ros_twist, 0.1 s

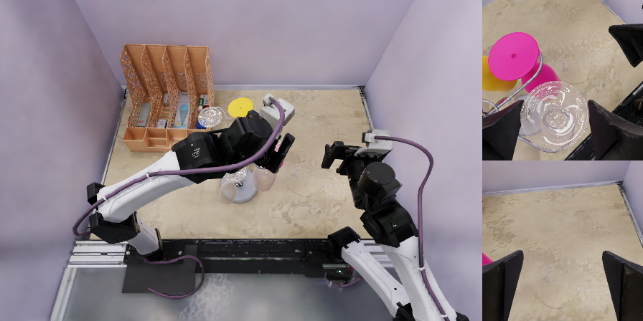R 229 -277 321, 99 -4 -14, -5 -100 -8, 89. L 200 -66 379, 65 -59 -48, -66 -75 3, 69. Camera -161 11 951, 49 0 -87, 0 -100 0

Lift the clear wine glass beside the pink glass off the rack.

right_twist: {linear: {x: 0.000, y: 0.000, z: 0.000}, angular: {x: 0.00, y: 0.00, z: 0.00}}
right_gripper: {position: 0.089}
left_twist: {linear: {x: -0.021, y: -0.004, z: 0.006}, angular: {x: -0.04, y: 0.11, z: 0.00}}
left_gripper: {position: 0.028}
